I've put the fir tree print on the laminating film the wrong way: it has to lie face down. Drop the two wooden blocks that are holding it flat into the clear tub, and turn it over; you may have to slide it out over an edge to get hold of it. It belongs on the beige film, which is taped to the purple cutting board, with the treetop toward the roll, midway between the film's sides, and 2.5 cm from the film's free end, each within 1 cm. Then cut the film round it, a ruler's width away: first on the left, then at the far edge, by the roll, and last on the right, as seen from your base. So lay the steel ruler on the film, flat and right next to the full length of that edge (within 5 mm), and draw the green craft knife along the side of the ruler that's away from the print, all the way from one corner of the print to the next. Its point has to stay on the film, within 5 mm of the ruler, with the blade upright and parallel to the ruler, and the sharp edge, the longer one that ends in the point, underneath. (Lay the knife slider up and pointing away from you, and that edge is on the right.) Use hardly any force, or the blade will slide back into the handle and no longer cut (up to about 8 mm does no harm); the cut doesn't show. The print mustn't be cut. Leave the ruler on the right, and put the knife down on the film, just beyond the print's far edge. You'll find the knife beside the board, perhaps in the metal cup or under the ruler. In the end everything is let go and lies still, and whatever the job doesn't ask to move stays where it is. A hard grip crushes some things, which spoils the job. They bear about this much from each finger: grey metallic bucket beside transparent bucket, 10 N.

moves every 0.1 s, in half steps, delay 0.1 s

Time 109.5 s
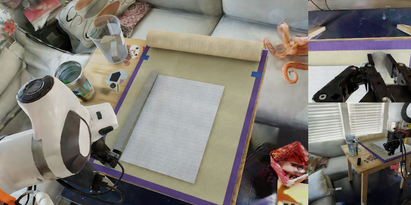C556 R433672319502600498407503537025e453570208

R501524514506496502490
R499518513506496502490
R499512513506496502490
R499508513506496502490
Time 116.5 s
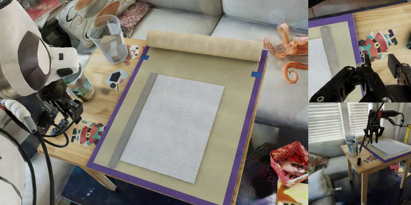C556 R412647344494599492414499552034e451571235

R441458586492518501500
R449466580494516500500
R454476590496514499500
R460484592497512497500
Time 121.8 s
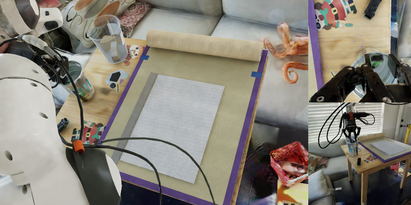C556 R396649378496599486408501539034e442594277

R502500494
hold
hold
hold
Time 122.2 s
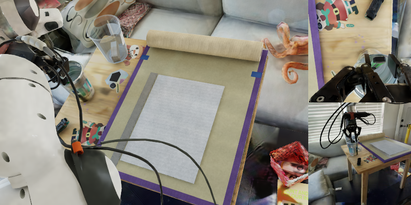C556 R397649377496599487407501538034e443592275

hold
hold
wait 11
R499500504499500502466
R499500504499500502466
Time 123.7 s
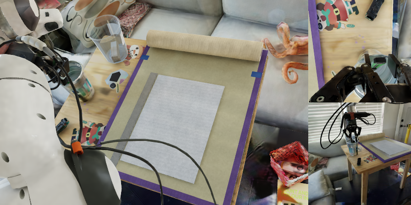C556 R397649377496599487407501538031e443592275

R499500504499500502469
R499500502499500502478
R498500499499500502482
R500500497500500500482
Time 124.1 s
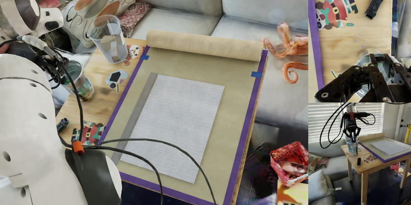C556 R397649377496599487408501538018e443593276

R498500496500498500482
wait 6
R503494497
R503488497
R501472496
R501458493
R497434482504502498490
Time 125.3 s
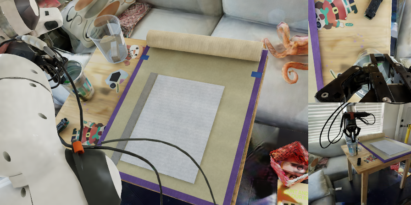C556 R396648377495599487407500537018e442592275

R492420472507502495490
R484408452515502492490
R478402433520502489490
R474408411530504484490
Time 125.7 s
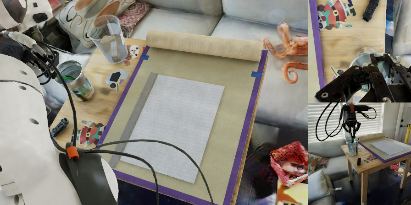C556 R394636374496600492407499536018e442588270

R474420398538504480490
R482444399538506480490
R492466406533506481490
R503484423526506485490
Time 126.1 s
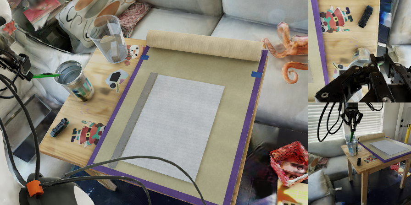C556 R386624361503600509406500535018e442578254

R510496443522506490490
R513502464517506493490
R512502471515506495490
R507500477515506495490
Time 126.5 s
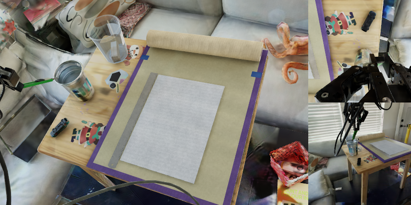C556 R386623355507599516406501535018e444573244

R504498477515506495490
R501496477514506496490
R501494477514506496490
R501492480514506496490
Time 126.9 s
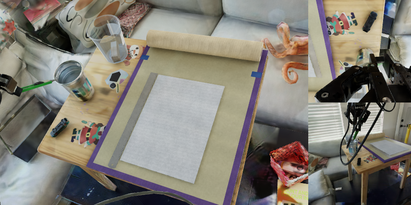C556 R385623352509598520407501536018e445572239

R503492484513504498490
R505494488510504498490
R508496494508504499490
R507496498506506500490
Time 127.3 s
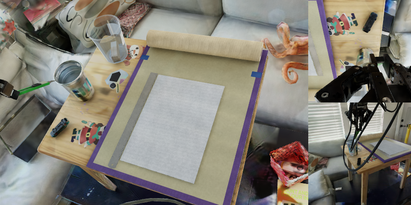C556 R385623349510597523407502536018e445571236

R507496501506506500490
R506496502506504500490
R504496501506504500490
R504498498
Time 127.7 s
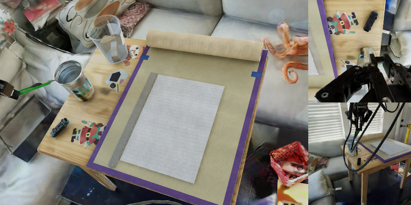C556 R385622350511596524407501537018e445571235

R503498497
hold
hold
hold
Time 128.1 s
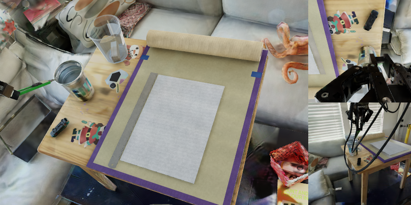C556 R385622349511596525408501538018e446571234

hold
hold
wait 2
R517504517500488500490
R536508531500478500490
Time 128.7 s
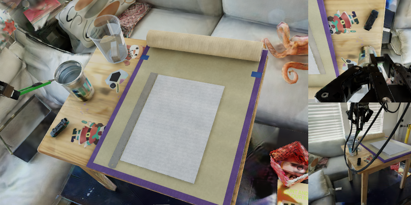C556 R386622349511596526408501538018e446571234

R558512546500466500490
R572514552499458502490
R562512541497462503490
R564510537497460503490
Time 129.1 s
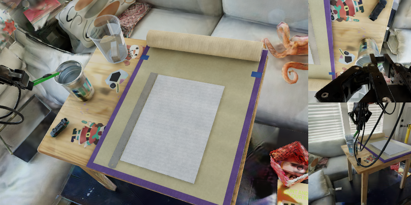C556 R395624358508596528403502522018e448571234

R563510534497458503490
R560510531499460504490
R566512531499460504490
R570514532502460504490
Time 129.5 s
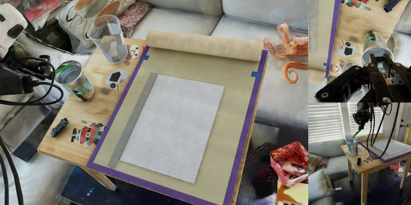C556 R406626365503596529400502504018e450571234

R575514533502460504490
R577516530502460504490
R580516527503460505490
R580514527503460505490
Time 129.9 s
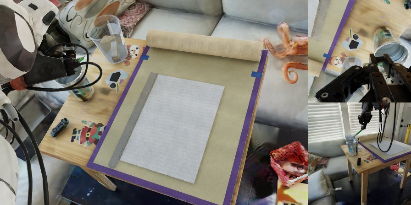C556 R417628370499595531401503488018e451570235

R553510515503472505490
R553508512503472505490
R555510513503470505490
R568512517505466507490
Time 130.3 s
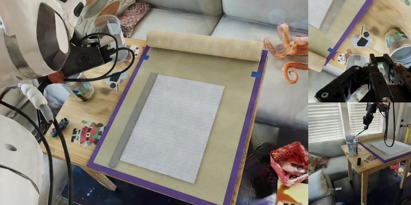C556 R429631374494595531404502474018e453570235

R555510513505474507490
R559512511505472507490
R559514511505470507490
R570516513506466508490
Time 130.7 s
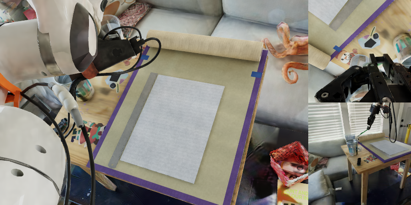C556 R439633376489594532408502461018e455570235

R553512512506474508490
R558514513506474508490
R559516511508472507490
R569518512509468508490
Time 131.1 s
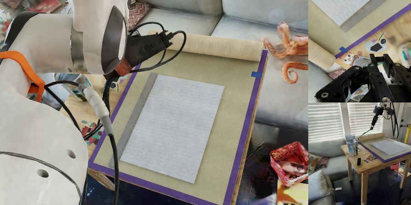C556 R450635376483593532413501450018e457571236

R552514513506476508490
R557514510508476509490
R559516506508472509490
R570518502509468511490
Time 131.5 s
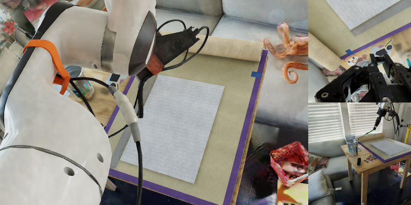C556 R462638377476591533421501439018e459571237

R551514502505474510490
R554514496504474511490
R553514493505470512490
R565514493507468514490
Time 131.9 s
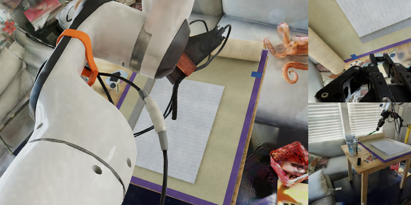C556 R473642375470590533428501431018e461571239

R549506498506474511490
R554506496505474512490
R554506496507470514490
R565510493508468515490
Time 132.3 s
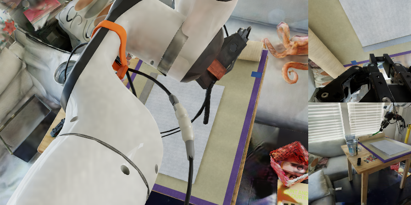C556 R483645372465588531435501424018e463572241

R551504499507474514490
R554506496507474514490
R552508492508472515490
R561510487508468518490
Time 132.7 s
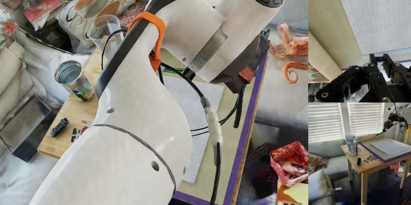C556 R493648369458586529444500417018e466574244

R548504494508474515490
R552508492508474515490
R555510489510472516490
R560514483510468519490
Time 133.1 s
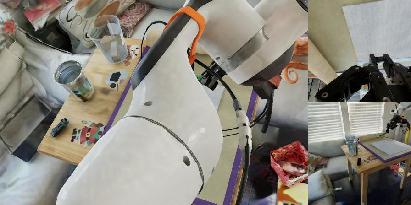C556 R502651364451583525453499412018e470576248

R548506491507476517490
R552510489508476518490
R550512485508474518490
R557518478510470522490
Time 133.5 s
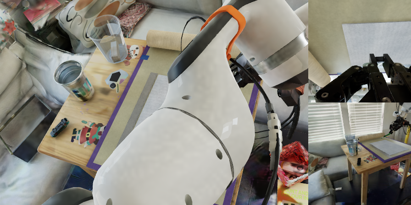C556 R512656358443579520464498407018e476579254

R546510487508476518490
R550514485510476519490
R551516481510474519490
R551516478510472519490
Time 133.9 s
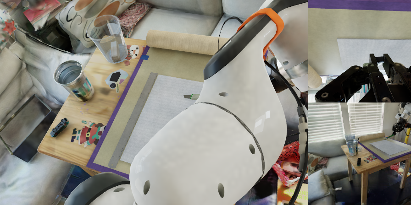C556 R519660353437576516472497404018e482583258

R558522473510472522490
R559526469509470523490
R548520478509474523490
R545518481509476521490
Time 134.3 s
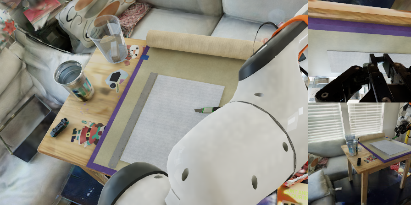C556 R529666344429570508485496401018e490591263

R539514486509478521490
R532510488508480518490
R528506490510482516490
R520500496509486514490
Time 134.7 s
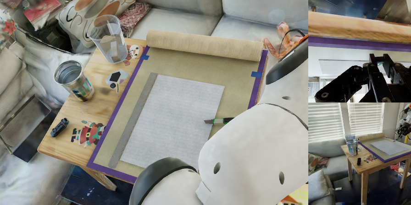C556 R534670340425566503492496400018e497598266

R515496498508486512490
R514494499508486512490
R513494498508486512490
R514496496508488512490
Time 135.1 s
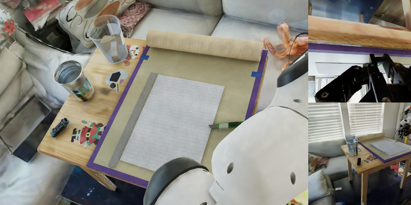C556 R536672339423563501495496400018e501602267

R514498493508488512490
R514498493506488511490
R512496495508488509490
R508492497508490509490
